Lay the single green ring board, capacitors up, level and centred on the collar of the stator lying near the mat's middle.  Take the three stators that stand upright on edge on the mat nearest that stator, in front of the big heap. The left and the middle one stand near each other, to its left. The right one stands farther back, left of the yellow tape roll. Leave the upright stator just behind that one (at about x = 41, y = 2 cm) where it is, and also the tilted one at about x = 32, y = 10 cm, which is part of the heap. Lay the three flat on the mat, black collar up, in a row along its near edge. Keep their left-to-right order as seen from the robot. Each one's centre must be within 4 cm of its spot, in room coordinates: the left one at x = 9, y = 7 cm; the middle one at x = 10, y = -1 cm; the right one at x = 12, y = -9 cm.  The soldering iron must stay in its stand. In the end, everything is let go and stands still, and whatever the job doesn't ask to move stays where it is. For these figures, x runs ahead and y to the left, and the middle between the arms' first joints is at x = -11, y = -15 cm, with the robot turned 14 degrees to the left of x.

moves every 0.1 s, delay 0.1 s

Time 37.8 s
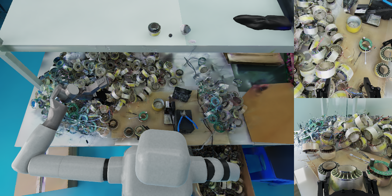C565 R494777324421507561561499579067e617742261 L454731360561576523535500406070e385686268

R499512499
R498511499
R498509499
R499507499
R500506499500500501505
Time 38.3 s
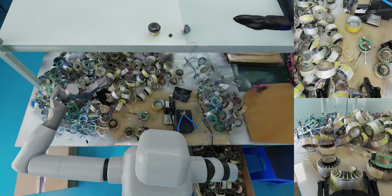C565 R494782324421508561561499579067e615743261 L454731360561576523535500406070e385686268

R501505498
R501505497
R501506497
R502507497500500499506
R502508497
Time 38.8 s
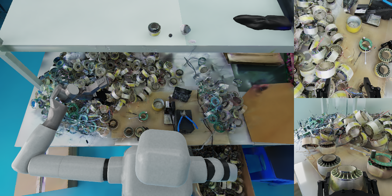C565 R494782323421506561561499579067e614744261 L454731360561576523535500406070e385686268

R502508498499500499514
R501507498
R500504499
R500503499
R500503499
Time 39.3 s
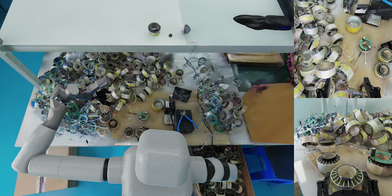C565 R495784323421506561561499579069e615743260 L454731360561576523535500406070e385686268

R500503499
R500500499
R500497499
R500492499
R500488500
R501487501
R501486501
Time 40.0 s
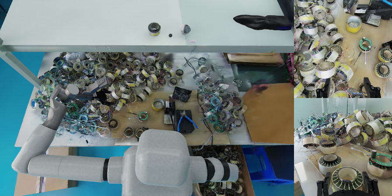C565 R494781322421507560560499580069e616742261 L454731360561576523535500406070e385686268

R500488503498496494500
R499489505495492489500
R500487509495490487500
R499485510496490487500
R499484511496490488500
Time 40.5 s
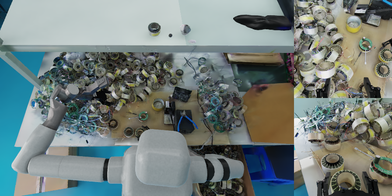C565 R494778323417525549550497586070e621738266 L454731360561576523535500406070e385686268

R498485511496490488500
R498485512497490487500
R498485512497490487500
R497484512496490488500
R496485512496490488500
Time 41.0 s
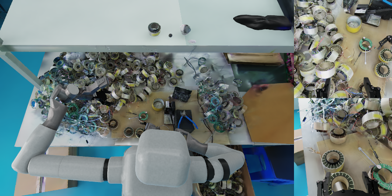C565 R493775326419550529532497595070e622735278 L454731360561576523535500406070e385686268

R496484513497490488500
R496484513497490488500
R496486514496490488500
R496486514496490488500
R497488513496490487500
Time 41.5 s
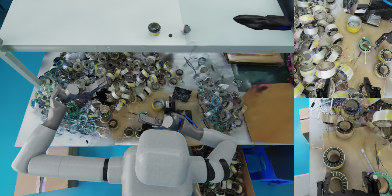C565 R492771329430571508513502599070e614732296 L454731360561576523535500406070e385686268

R496488513497490487500
R497491511499494493500
R498494507e496488513
Re501494504
R501499502
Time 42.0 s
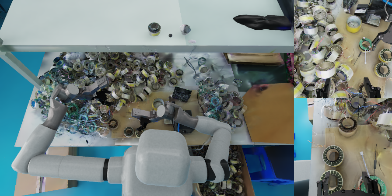C565 R491767332439579498503505600070e607725310 L454731360561576523535500406070e385686268

R500499502
hold
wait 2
R499499504502500500500e499499502
R496500511505498500500e497497505
R493500522509496500500e495493509
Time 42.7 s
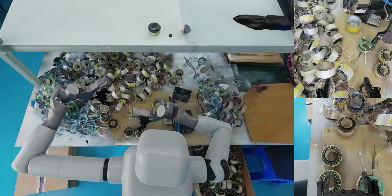C565 R491767334439580500502502600070e607724311 L454731360561576523535500406070e385686268

R491501530514493500500e492489513
R491501537518489498500e491485516
R492503540520486495500e488482519
R495503544522484493500e487480520
R501505544523482489500e488477519
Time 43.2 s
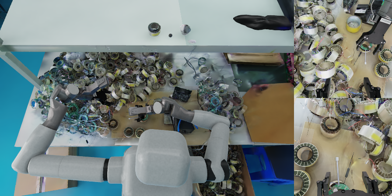C565 R486768351440579512484473595070e603717318 L454731360561576523535500406070e385686268

R508506545523481486500e488476518
R514506544522481483500e488475516
R520506543520483481500e488476514
R523504540518485481500e489478512
R523502536515487482500e491481510
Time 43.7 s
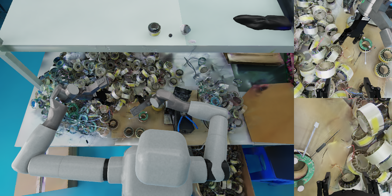C565 R492771373456585527445450567070e597707326 L454731360561576523535500406070e385686268

R520501528510491485500e492485507
R512499517506495491500e495491504
R504499507503498497500e498496502
hold
hold
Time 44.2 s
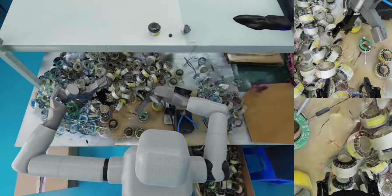C565 R499772383467588535430452552070e594701328 L454731360561576523535500406070e385686268

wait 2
R498505501500501499500
R497509502
R497512503501502500500
R497513503
R497513502
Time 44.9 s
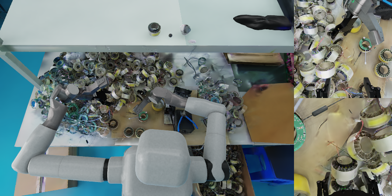C565 R498775384468587537430452553070e592702328 L454731360561576523535500406070e385686268

R496512503
R497512504
R496512504
R497511504
R497510503
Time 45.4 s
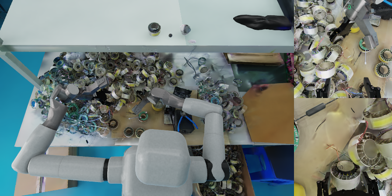C565 R496780386468587537431452553070e589705329 L454731360561576523535500406070e385686268

R498508502
R498506501
R499504500500500499493
R500502500500500499493
R500501499500500500486
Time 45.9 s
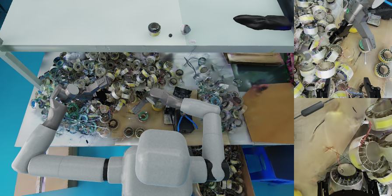C565 R495782387468587537430452553067e587706329 L454731360561576523535500406070e385686268

R500501500500500500486
R500501500500500500493
R501501500500501500493
R502499500500500500493
R504498499
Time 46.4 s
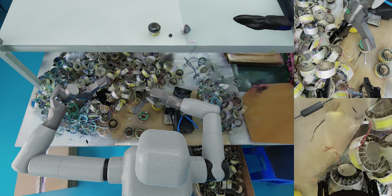C565 R495782387468587537431452554067e588706329 L454731360561576523535500406070e385686268

R506495500
R508493501
R505490498500502505490
R502488495500504509490
R500489493500505511490
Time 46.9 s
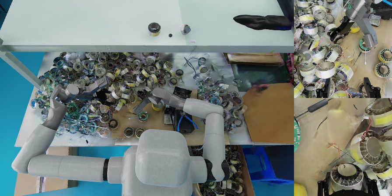C565 R497780386465586537433450555067e592706327 L454731360561576523535500406070e385686268

R499491492501504511490
R499491491501504511490
R500491490500504512490
R499491491500504512490
R500492492500505511490
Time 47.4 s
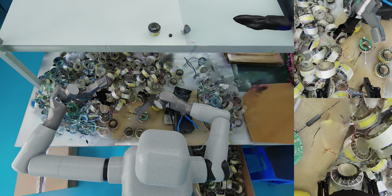C565 R497776382452578541448438559067e601710322 L454731360561576523535500406070e385686268

R499491491500504511490
R499491491500504511490
R499491491500504511490
R499491491500504512490
R499491491500504512490
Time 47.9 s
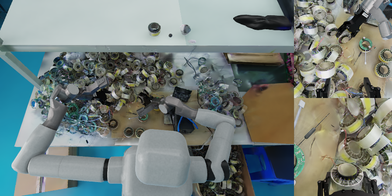C565 R496771378441567544466429562067e609715316 L454731360561576523535500406070e385686268

R499492491500504511490
R498492490500504511490
R499491491500505511490
R500491491500505511490
R499491491501504511490
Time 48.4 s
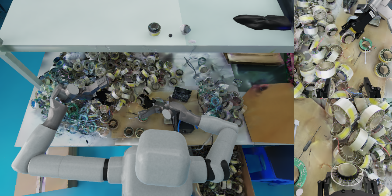C565 R496767374432555549485424564067e614720309 L454731360561576523535500406070e385686268

R499492490500504511490
R499492490500504511490
R498491490500504511490
R498491490500504511490
R498491490500504512490
